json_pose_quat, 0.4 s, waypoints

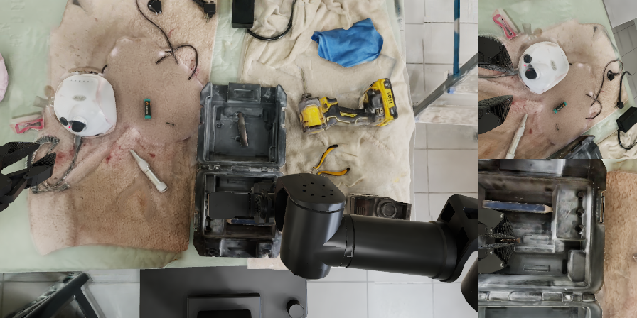R 258 -75 27, 0 15 -99, 100 0 0, 6. L 361 337 177, 49 -28 -82, -48 -88 1, 32. Camera 292 -6 860, 8 -4 -100, -1 -100 4
{"right": {"position": [0.258, -0.075, 0.027], "rotation": [0.052, -0.706, -0.704, -0.055], "gripper": 0.006}, "left": {"position": [0.361, 0.337, 0.177], "rotation": [0.077, 0.925, -0.237, 0.286], "gripper": 0.032}}

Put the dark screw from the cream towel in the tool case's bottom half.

{"right": {"position": [0.256, -0.073, 0.023], "rotation": [0.053, -0.706, -0.704, -0.054], "gripper": 0.000}, "left": {"position": [0.361, 0.337, 0.178]}}
